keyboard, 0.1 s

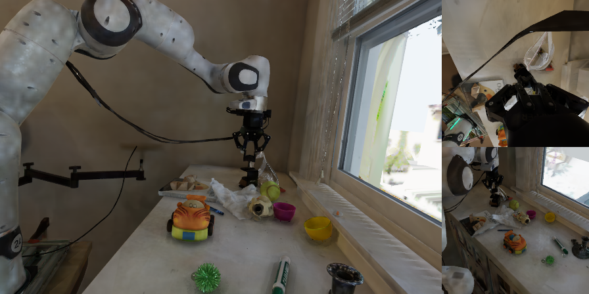R 116 155 880, 1 100 2, 98 -1 -21, 32. Camera 266, 1 14 99, 100 -8 0

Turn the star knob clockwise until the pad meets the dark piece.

> x31
